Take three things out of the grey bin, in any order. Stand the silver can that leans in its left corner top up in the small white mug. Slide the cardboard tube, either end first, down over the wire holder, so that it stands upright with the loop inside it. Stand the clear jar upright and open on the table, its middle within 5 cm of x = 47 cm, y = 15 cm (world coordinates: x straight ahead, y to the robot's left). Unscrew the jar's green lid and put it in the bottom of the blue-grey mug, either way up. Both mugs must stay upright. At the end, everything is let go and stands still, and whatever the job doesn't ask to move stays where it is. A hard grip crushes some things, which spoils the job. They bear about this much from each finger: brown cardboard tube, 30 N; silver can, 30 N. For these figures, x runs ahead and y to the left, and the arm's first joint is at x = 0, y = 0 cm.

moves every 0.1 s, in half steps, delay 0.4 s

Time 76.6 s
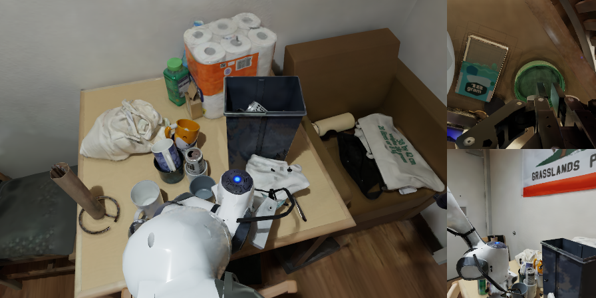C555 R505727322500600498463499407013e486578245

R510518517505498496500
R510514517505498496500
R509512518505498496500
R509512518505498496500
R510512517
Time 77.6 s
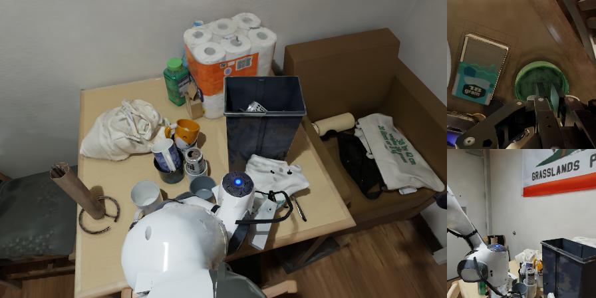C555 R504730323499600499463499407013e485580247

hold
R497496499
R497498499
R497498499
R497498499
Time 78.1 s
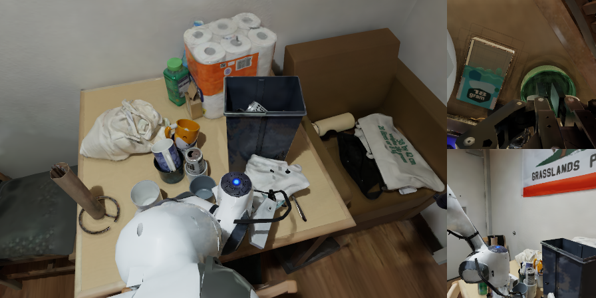C555 R505731324501600500463500407013e482581249

R497498499
R497498499
R497498499
R497498499
R497498499
R497498499
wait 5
R500500496498500501531
R500500496498500501531
R500500496498500501529
R500500496498500501520
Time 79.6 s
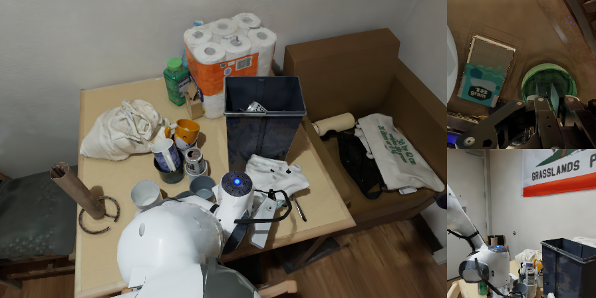C555 R505731324501600500463500407013e483581248

R498500496498498501512
R499500498498498501512
R499500498498500501512
R499500498498500501512
R499500498498500501512
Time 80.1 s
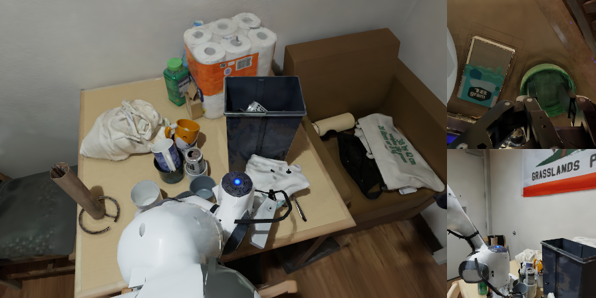C555 R505731324501600500463500407032e483581248

R499500498500500500512
R500500500500500500512
R500482500500500500512
R500466500500500500512
R497444504500502500512
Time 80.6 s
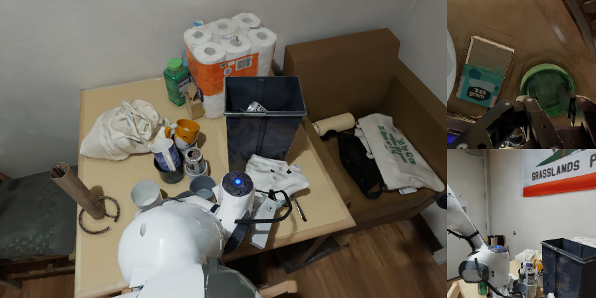C555 R505731324500600500463500407032e483581248

R490426507500508500512
R475404516500516500512
R464390526501524502512
R449384542503532501512
R441384557504536503512e590474457
R428412576501544502512e485500492
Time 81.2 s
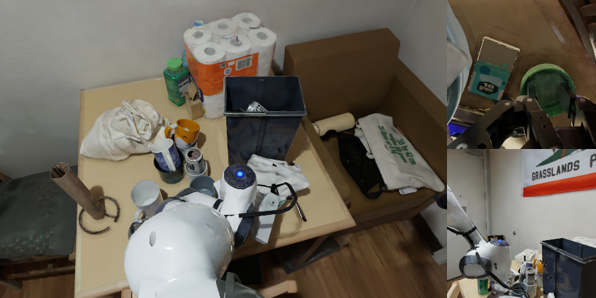C555 R506724325501600499464499407032e487578244

R421436595501548502512
R421468610501550497512
R424496620501550488512
R427520621499548483512
R426534624496548482512
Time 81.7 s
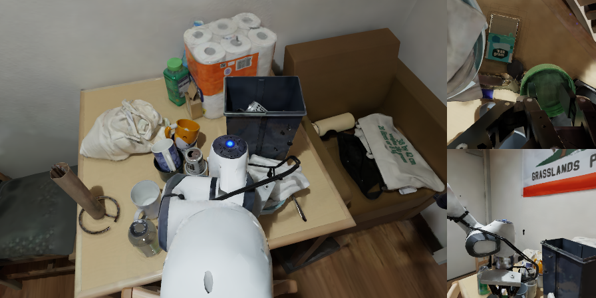C555 R497705333497600499447497415032e497573236

R450534595496536482512
R473528566497522484512
R489520538498512487512
R494512525498510492512
R492506517500508496512
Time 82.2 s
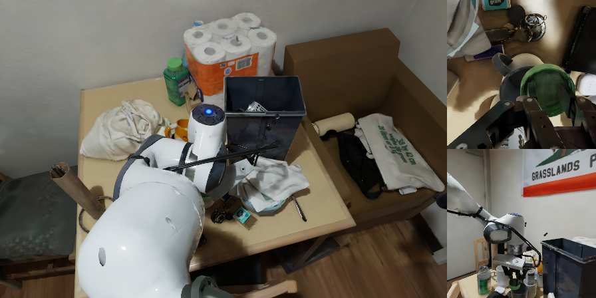C555 R482702350494600500426496433032e481580244

R492504515500508496512e489510510
R490506511500504496512
R493508508500502496512
R497506504500500496512
R503504501501500497512
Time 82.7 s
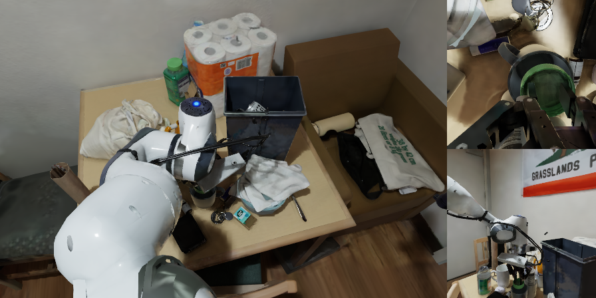C555 R481704356499600499422498438032e473586249

R504500500499500498512
R504498498500500500512
R502496499500500500512
R502496499500498500512
R501496497500498500512
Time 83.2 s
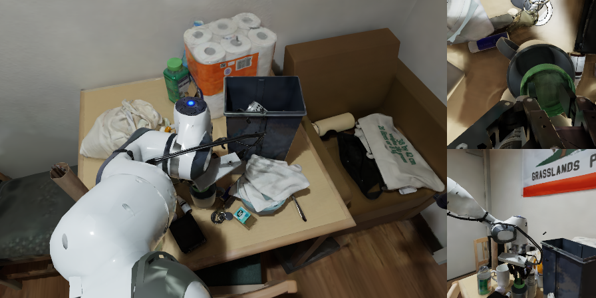C555 R480705357500600499421500439032e471587250

R501496497500498500512
R501496497500500500512
R499496498501500502512
R498498496501500502512
R498498496501500502512
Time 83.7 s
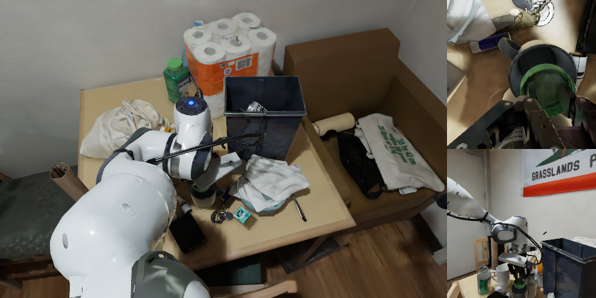C555 R480705357501600499421500439032e471587250

R498498496501500502512
R498498496501500502512
R500500496500500500512
R500502496500500500512
R500502496500500500512
R501502497500500500512
R499502498500500500512
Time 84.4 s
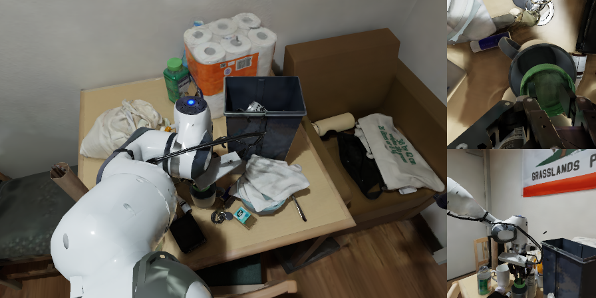C555 R480705357500600499421500439032e471587250

R498500501500500500512
R498500501500500500512
R498500501500500500512
R502514499500500500512
R505526497500500500512
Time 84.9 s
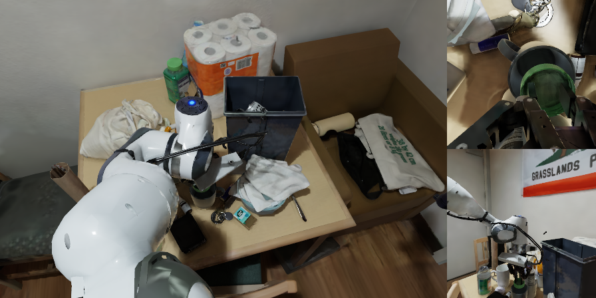C555 R480705357500600499421499439032e472587250

R506548499502500499512
R506560504502500499512
R506558508503500501512
R508556512503500501512
R509552515503498501512
R509550515504498500512
R507546514504498498512
R507536514504498498512
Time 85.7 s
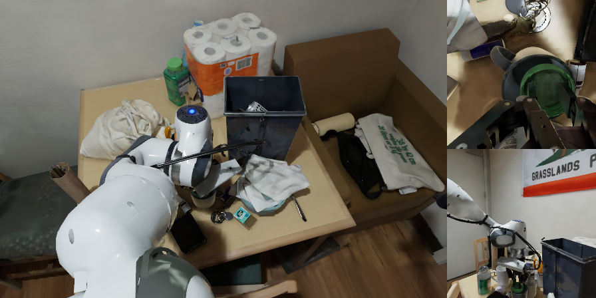C555 R480711354500600498420499440032e471588251

R507532514502496499512
R508532516503498501512
R508534516503498501512
R509536515503498501512
R509534515503496501512
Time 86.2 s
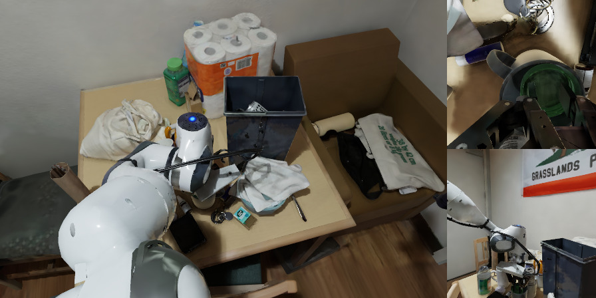C555 R480716354501600498420499440032e470590253

R508528516504496500512
R509522518504496500512
R508518516504498500512
R508516516503498501512
R508516516503498501512
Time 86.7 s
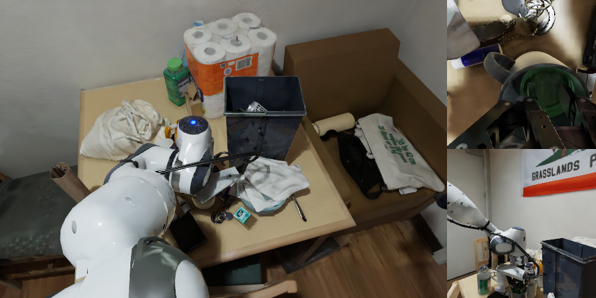C555 R480719354500600498420499440032e469591254

R509516514502498499512
R506512513502498499512
R502506510502498499512
R499500507500500500512
R499498503500500500512
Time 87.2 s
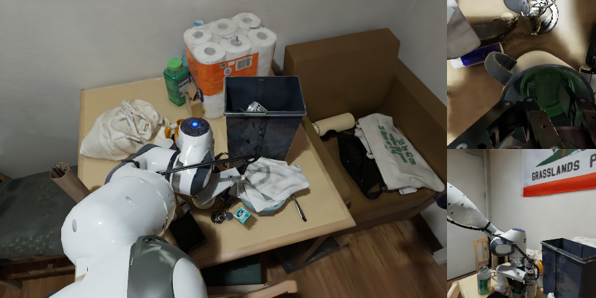C555 R480721355500600499420499440032e468592255

R500498500500500500512
R500500500500500500512
R499500498500500500512
R499500498500500500494
R499500498500500500494
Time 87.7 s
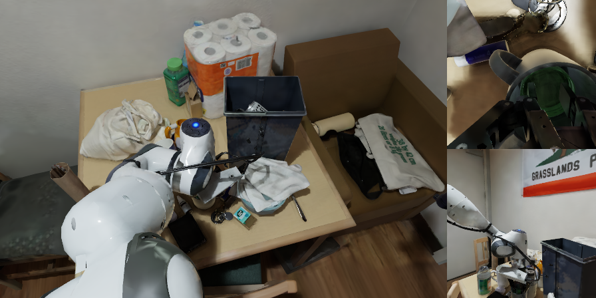C555 R481722356500600500421500439032e467594256

R499500498500500500494
hold
hold
hold
hold
R500500500
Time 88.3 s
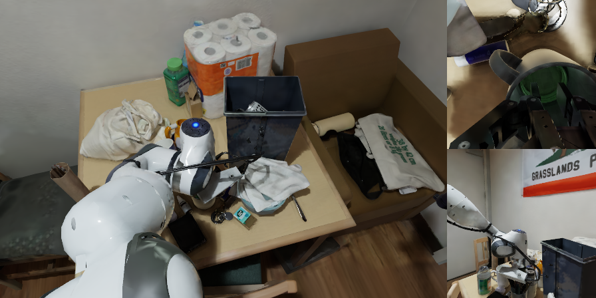C555 R481722356500600500421500439026e467594256

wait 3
R500468500
R500438500
R500408500
R497386493
R491408482
R492438477495502503500
R494468474494504501500
R499486474493504499500
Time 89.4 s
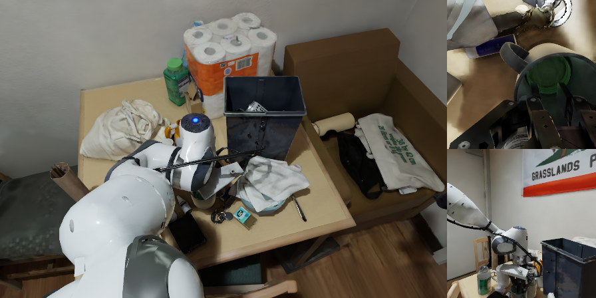C555 R482716359501600502422502438026e468592255

R501494473492504497500
R501494473492504497500
R499492478495502498500
R498492486
R498492492
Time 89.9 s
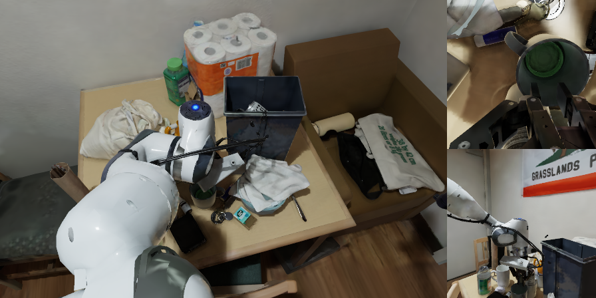C555 R481708359499600503422501438026e471588251

R500494496
hold
hold
hold
hold
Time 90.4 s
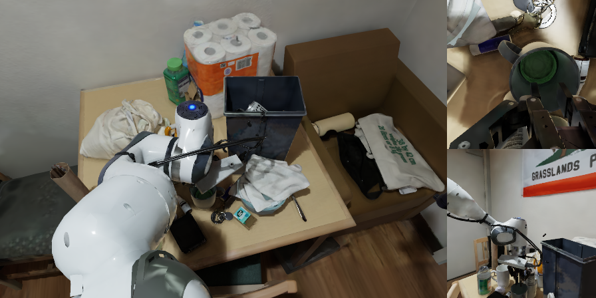C555 R481707356501600500421500439026e471587250

hold
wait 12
R504464494500500500540
R506428484500500500540
R505392473500502500540
R498370463500502504540
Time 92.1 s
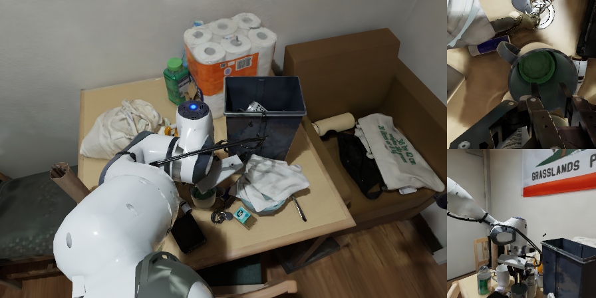C555 R481707356500600500421500439026e472586249

R494364454499504507540
R495368447498504510534
R493412452496504511525e620446450
R488454461495504513517e596464470
R488488470495504513508
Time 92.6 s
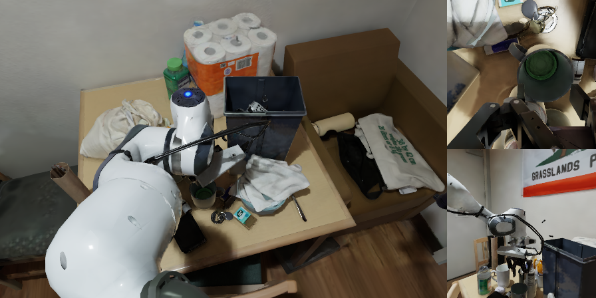C555 R483693355505600501422505437058e476582244

R490500478495504509500
R488502484496502506500
R488502488
R491500491
R495498494
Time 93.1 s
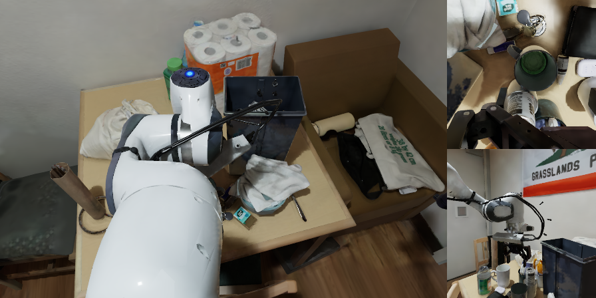C555 R484679351502600501422502438088e490574236

R498498496
hold
hold
hold
hold
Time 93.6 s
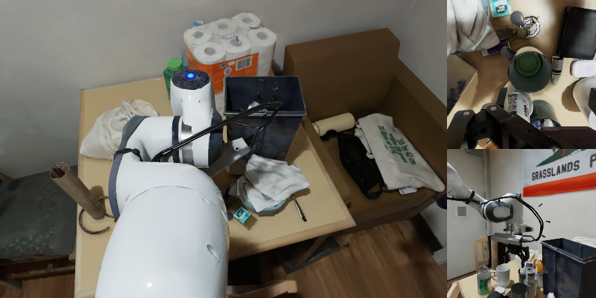C555 R483679349500600500421500439088e492574236

hold
hold
hold
hold
hold
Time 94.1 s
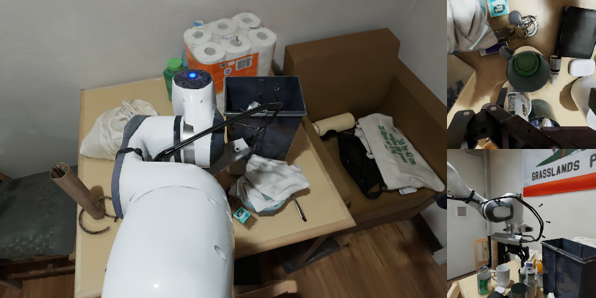C555 R483679349499600499421499439088e493574236

hold
hold
hold
hold
hold
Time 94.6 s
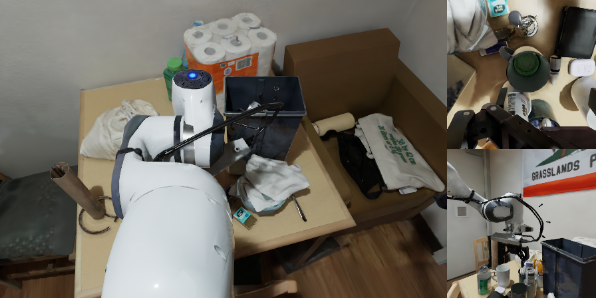C555 R483679349499600499421499439088e493574236

hold
hold
hold
hold
hold
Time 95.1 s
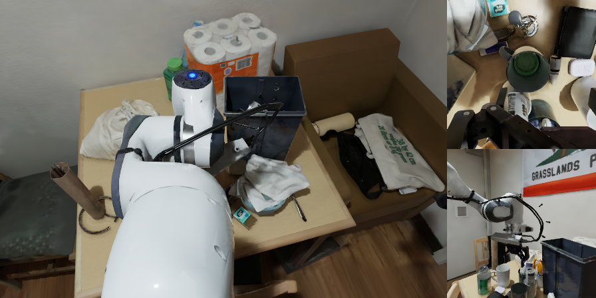C555 R482679349499600499421499439088e493574236

done
